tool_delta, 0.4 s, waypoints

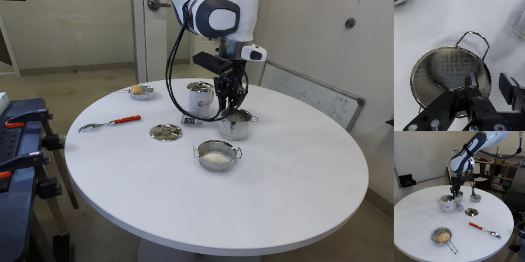R 113 328 682, 0 100 0, -55 0 84, 33. Camera 393, 3 52 86, 100 -6 0

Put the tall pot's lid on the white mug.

R498500503500500500467
